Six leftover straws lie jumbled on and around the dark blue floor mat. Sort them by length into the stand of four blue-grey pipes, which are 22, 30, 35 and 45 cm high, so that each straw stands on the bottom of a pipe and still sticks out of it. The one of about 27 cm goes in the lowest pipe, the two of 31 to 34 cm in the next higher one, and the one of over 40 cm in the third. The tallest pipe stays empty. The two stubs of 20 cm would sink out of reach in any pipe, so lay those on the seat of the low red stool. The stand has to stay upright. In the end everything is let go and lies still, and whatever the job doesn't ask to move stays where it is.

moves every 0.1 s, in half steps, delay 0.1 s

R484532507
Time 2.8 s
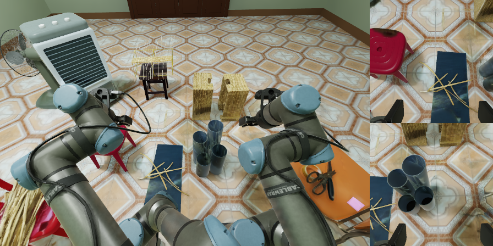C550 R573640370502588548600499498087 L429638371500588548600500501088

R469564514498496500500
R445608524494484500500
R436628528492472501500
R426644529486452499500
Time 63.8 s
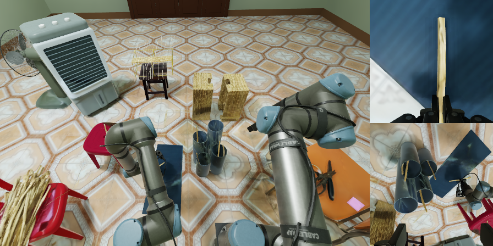C550 R573640368462589526421484441087 L433824405501600499565499424008

L498488504
L498496504
L498496504
L498496504
L500498502
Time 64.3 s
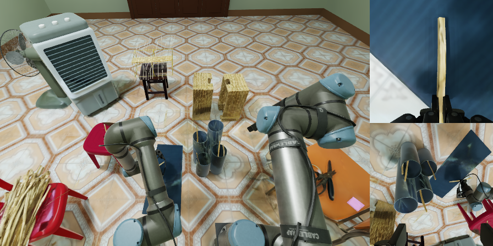C550 R573640368462589526421484441087 L433822406500600500565499424008

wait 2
L498470502
L496442502
L488396505500496502492
L480374505500492502492
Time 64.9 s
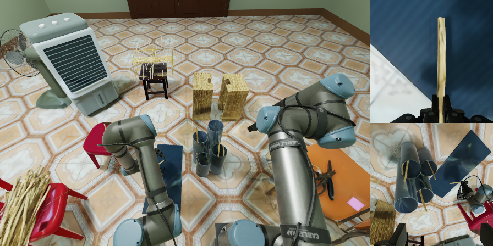C550 R573640368462589526421484441087 L433813406500600500565499424008

L464356508500480502492
L455358511500472500492
L441362516498458500492
L435366518498450500492
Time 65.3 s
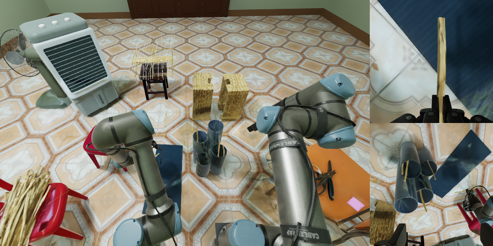C550 R573640368462589526421484441087 L425787408500600499577500436008

L421372523498444500492
L415378525500446500492
L404386528500446500492
L402390530500446502492
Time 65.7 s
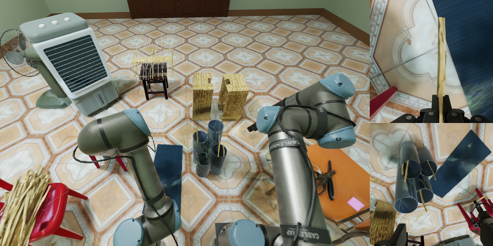C550 R573640368462589526421484441087 L410765413500600499594499466008

L392400533498446502492
L388406535498446500492
L378418538500446500492
L374422540500444500492
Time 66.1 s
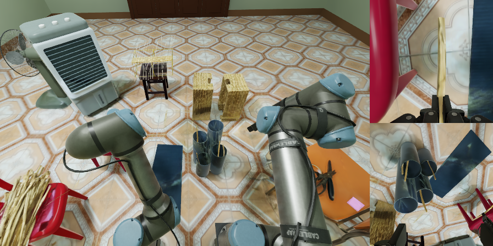C550 R573640368462589526421484441087 L390747419500600498600500500008

L370436542500446500492
L368450543498446498492
L365468547500450500492
L361480549500452500492
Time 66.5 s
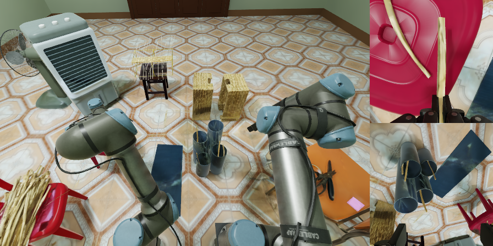C550 R573640368462589526421484441087 L366736427501600498594500533008

L363508549500462500492
L367528549500472498492
L398546539498486500492
L426548527498494500492
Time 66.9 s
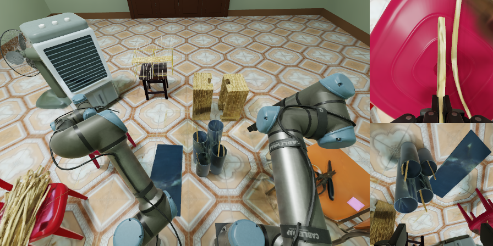C550 R573640368462589526421484441087 L342739436501600499586500551008

L467534510
L484518503
L500506498
L500506500
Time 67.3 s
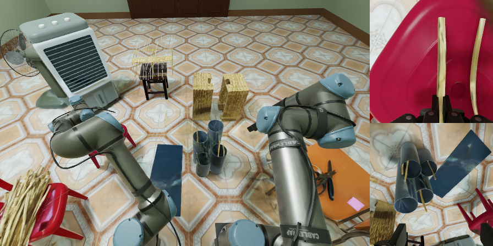C550 R573640368462589526421484441087 L338743438501600498586500551008

L500506500
L500506500
L502504498
hold
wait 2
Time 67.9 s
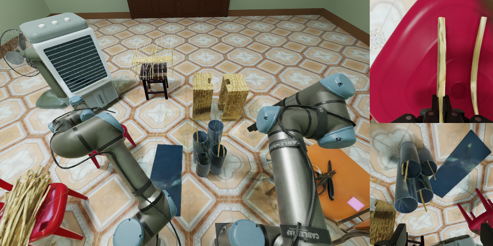C550 R573640368462589526421484441087 L338743437501600498586500551008

hold
L500518500
L500538500
L500548500
L500544500
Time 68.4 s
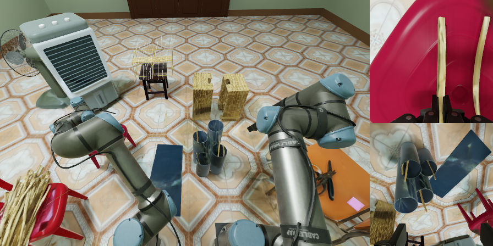C550 R573640368462589526421484441087 L338748438501600498586500551008

L500530500500500500516
L502520498500500500516
L502508498500500500516
L502504498500500500506
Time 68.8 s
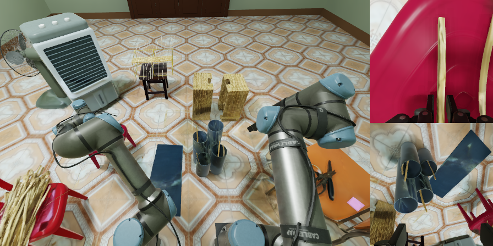C550 R573640368462589526421484441087 L338752438501600498586500551024

hold
hold
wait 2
L500472500
L500444500
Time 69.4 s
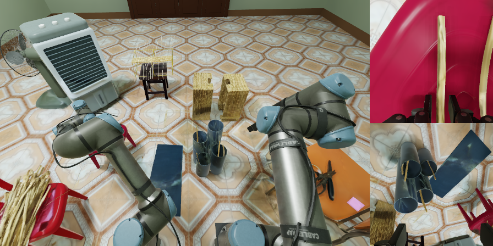C550 R573640368462589526421484441087 L338752437501600498586500551024

L500398500500500500511
L498372502500500500511
L498356502500500500540
L498358502502500502537
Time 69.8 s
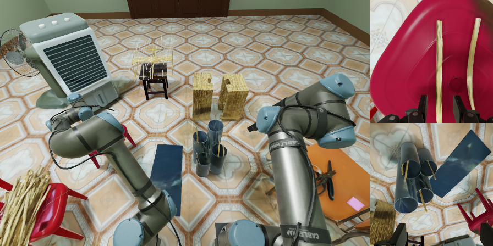C550 R573640368462589526421484441087 L338732437501600497586500551036

L498386502502500502540
L498412502502500502530
L498454502500500500516
L500476500
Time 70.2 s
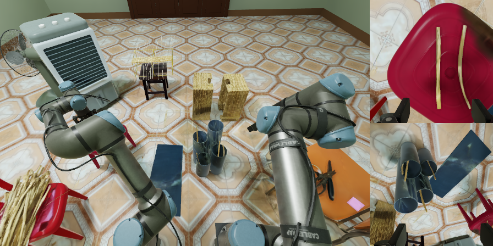C550 R573640368462589526421484441087 L338715438501600498586500551079

L500494500
hold
hold
hold
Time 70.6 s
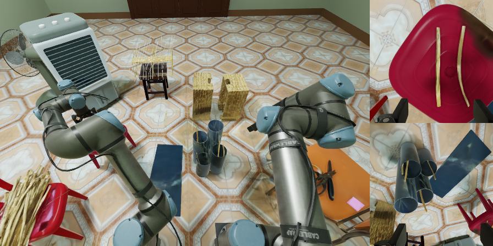C550 R573640368462589526421484441087 L338715438501600498586500551078

hold
hold
hold
hold
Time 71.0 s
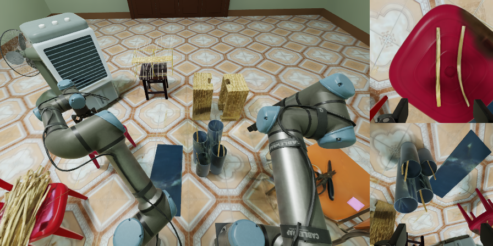C550 R573640368462589526421484441087 L338715438501600498586500551078

hold
hold
hold
hold
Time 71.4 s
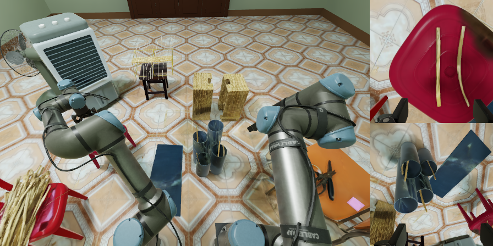C550 R573640368462589526421484441087 L338715438501600498586500551078

hold
hold
hold
hold
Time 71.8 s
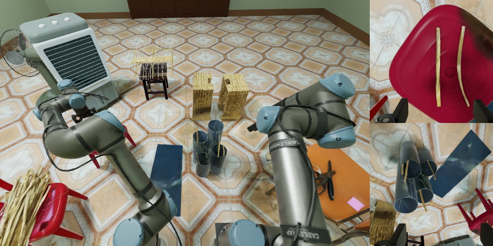C550 R573640368462589526421484441087 L338715438501600498586500551078

done
